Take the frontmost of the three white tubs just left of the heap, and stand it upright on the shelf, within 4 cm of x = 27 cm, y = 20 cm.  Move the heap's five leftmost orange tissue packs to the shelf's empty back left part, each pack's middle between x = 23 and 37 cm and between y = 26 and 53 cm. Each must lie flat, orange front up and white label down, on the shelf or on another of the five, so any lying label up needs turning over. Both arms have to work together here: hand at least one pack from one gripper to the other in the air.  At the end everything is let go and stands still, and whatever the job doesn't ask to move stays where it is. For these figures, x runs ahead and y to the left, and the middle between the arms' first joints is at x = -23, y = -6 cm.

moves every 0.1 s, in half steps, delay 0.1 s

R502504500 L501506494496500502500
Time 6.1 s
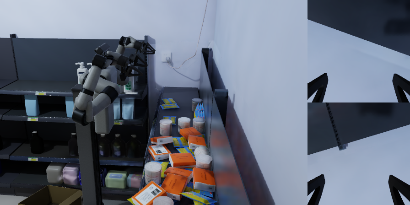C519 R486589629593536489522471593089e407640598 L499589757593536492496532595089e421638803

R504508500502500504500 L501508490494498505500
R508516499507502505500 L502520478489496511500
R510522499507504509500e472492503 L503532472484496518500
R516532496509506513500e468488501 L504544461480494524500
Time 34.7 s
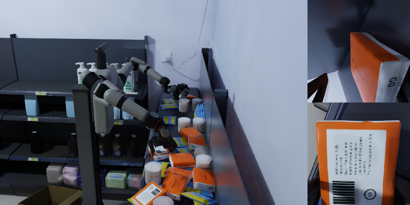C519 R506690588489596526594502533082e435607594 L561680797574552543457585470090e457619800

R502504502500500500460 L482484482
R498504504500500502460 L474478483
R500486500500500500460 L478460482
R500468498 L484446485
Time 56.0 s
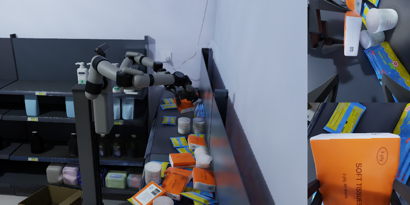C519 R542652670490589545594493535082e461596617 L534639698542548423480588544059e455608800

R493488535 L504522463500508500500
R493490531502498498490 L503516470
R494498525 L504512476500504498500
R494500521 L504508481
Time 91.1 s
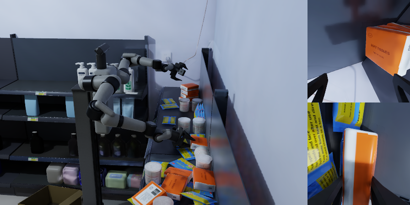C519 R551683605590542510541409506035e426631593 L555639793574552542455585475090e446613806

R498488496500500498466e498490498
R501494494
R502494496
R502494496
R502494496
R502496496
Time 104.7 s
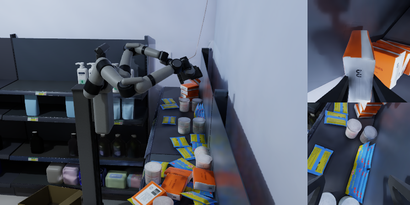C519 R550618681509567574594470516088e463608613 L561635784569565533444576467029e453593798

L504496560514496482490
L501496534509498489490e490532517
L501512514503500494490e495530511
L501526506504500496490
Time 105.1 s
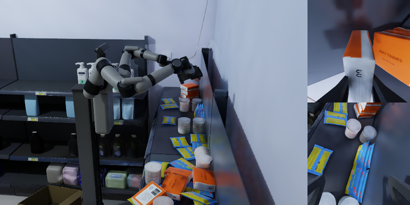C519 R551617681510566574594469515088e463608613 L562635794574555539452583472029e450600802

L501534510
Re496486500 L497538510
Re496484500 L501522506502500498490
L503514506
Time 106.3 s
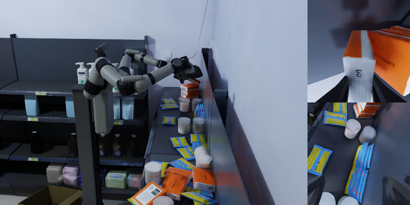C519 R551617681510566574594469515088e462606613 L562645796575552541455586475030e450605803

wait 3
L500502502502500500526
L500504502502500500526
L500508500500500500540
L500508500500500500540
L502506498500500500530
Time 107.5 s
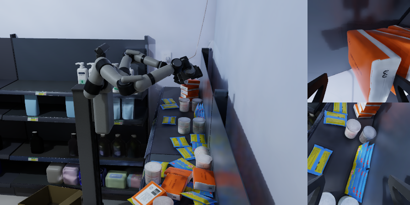C519 R551617681510566574594469515088e462606613 L561647796575552541455586474089e450607804

L472476485
L474462485
L478454486
L487440489
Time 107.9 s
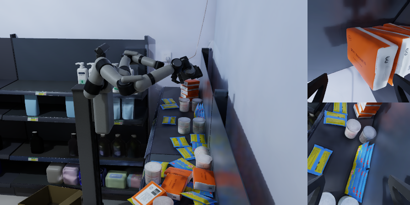C519 R551617681510566574594469515088e462606613 L556643794574552542454585475089e447609805

L491430491
L496436496
L495450494
L496474496
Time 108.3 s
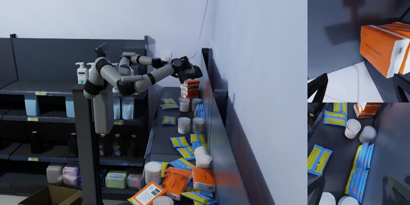C519 R551617681510566574594469515088e462606613 L555633793575552541454585475089e445612806

L498486498
hold
hold
hold
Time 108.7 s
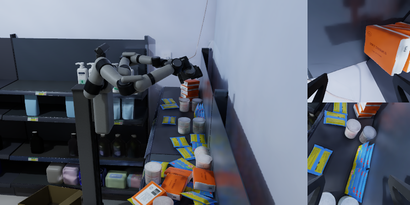C519 R551617681510566574594469515088e462606613 L555630793575552541455586475089e445612806

hold
hold
hold
hold
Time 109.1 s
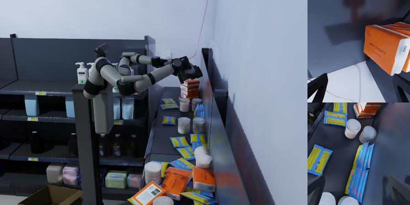C519 R551617681510566574594469515088e462606613 L555630793575552541455586475089e445612806

hold
hold
hold
hold
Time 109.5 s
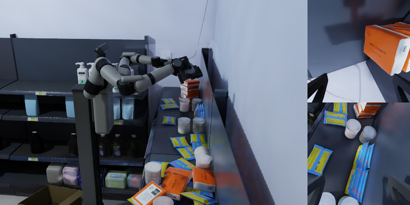C519 R551617681510566574594469515088e462606613 L555630793575552541455586475089e445612806

hold
hold
hold
hold
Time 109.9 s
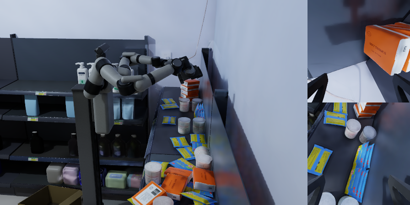C519 R551617681510566574594469515088e462606613 L555630793575552541455586475089e445612806

done
